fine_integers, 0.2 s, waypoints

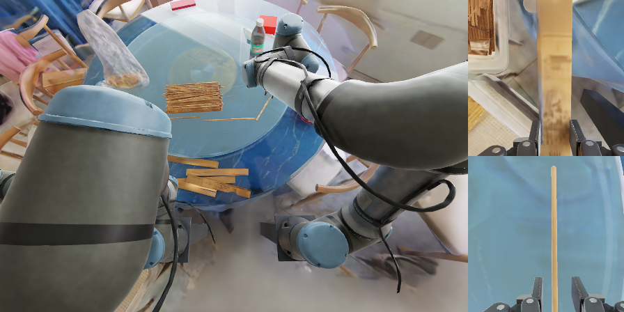R 615 -179 88, 1 -1 -100, -51 -86 0, 30. L 141 546 83, 0 1 -100, 25 -97 -1, 30. Camera 69 -10 763, 34 0 -94, -1 -100 -1
61492,-17932,8838,30273,-8264,117,3044,14148,54567,8349,-31071,-3989,50,2973

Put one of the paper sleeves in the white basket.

61503,-17915,8843,30276,-8271,121,3036,8399,58523,6480,-30621,-6545,57,91
